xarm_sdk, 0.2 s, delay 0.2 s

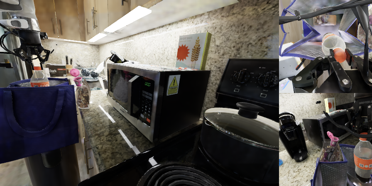R 383 320 253, 5 6 -100, 96 -28 3, 31. Camera 311 -464 316, 71 65 -28, 69 -73 5
arm.set_servo_cartesian([383.4, 319.8, 252.9, 178.4, -3.8, 74.1])
arm.set_gripper_position(298)

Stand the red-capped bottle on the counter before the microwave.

arm.set_servo_cartesian([385.8, 313.9, 374.5, 178.3, -3.9, 73.6])
arm.set_gripper_position(1)
